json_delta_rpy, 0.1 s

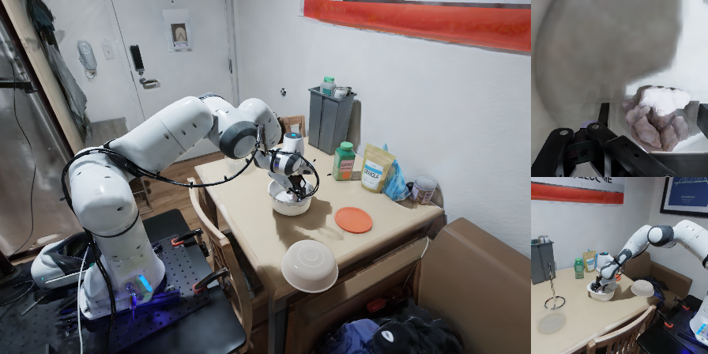R 701 174 15, 10 4 -99, -2 100 4, 80. Camera 56 -615 847, 43 70 -58, 85 -53 0

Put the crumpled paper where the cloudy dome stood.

{"arm": {"grip": 0.87}}
